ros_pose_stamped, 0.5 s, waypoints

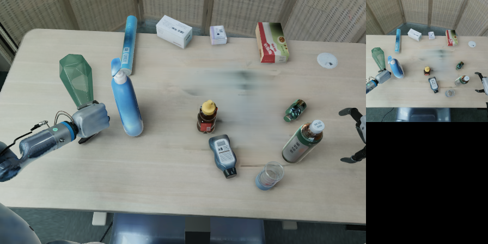R 339 -358 195, 26 62 -74, 93 6 37, 102, tips -50 64 131, -57 155 130, -60 81 85, -71 68 75, -75 71 47. L 412 348 60, 42 46 -78, 54 -82 -19, 57, tips -10 84 127, 3 134 140, 8 93 80, 28 73 79, 50 83 86. Camera 13 23 848, 46 3 -89, 7 -100 0
right_pose: {position: {x: 0.3386, y: -0.3584, z: 0.1951}, orientation: {x: -0.595, y: -0.719, z: -0.343, w: 0.106}}
right_gripper: {position: 0.1020}
right_thumb: {thumb_x: -0.0495, thumb_y: 0.0639, thumb_z: 0.1310}
right_index: {index_x: -0.0573, index_y: 0.1546, index_z: 0.1299}
right_middle: {middle_x: -0.0598, middle_y: 0.0809, middle_z: 0.0848}
right_ring: {ring_x: -0.0706, ring_y: 0.0682, ring_z: 0.0754}
right_little: {little_x: -0.0747, little_y: 0.0711, little_z: 0.0467}
left_pose: {position: {x: 0.4117, y: 0.3476, z: 0.0597}, orientation: {x: -0.913, y: -0.243, z: -0.276, w: 0.178}}
left_gripper: {position: 0.0571}
left_thumb: {thumb_x: -0.0101, thumb_y: 0.0838, thumb_z: 0.1266}
left_index: {index_x: 0.0030, index_y: 0.1337, index_z: 0.1396}
left_middle: {middle_x: 0.0077, middle_y: 0.0931, middle_z: 0.0797}
left_ring: {ring_x: 0.0277, ring_y: 0.0731, ring_z: 0.0791}
left_little: {little_x: 0.0495, little_y: 0.0833, little_z: 0.0857}

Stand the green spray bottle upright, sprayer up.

left_pose: {position: {x: 0.4195, y: 0.3485, z: 0.0363}, orientation: {x: -0.913, y: -0.242, z: -0.277, w: 0.179}}
left_gripper: {position: 0.0646}
left_thumb: {thumb_x: -0.0101, thumb_y: 0.0840, thumb_z: 0.1264}
left_index: {index_x: 0.0031, index_y: 0.1334, index_z: 0.1396}
